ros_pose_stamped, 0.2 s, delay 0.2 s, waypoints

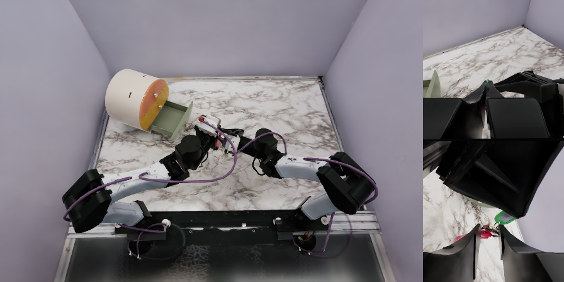R 296 4 192, 43 90 -6, 66 -27 71, 29. L 289 15 252, 86 -50 -1, -50 -86 0, 2. Camera -173 44 954, 50 -1 -87, -2 -100 0
right_pose: {position: {x: 0.2956, y: 0.0035, z: 0.1917}, orientation: {x: -0.420, y: -0.594, z: -0.676, w: 0.115}}
right_gripper: {position: 0.0294}
left_pose: {position: {x: 0.2887, y: 0.0151, z: 0.2516}, orientation: {x: 0.687, y: -0.187, z: 0.678, w: 0.182}}
left_gripper: {position: 0.0024}

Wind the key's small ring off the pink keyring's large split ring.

right_pose: {position: {x: 0.2903, y: 0.0092, z: 0.1892}, orientation: {x: -0.356, y: -0.634, z: -0.678, w: 0.106}}
right_gripper: {position: 0.0193}
left_pose: {position: {x: 0.2887, y: 0.0149, z: 0.2522}, orientation: {x: 0.689, y: -0.183, z: 0.679, w: 0.176}}
left_gripper: {position: 0.0000}
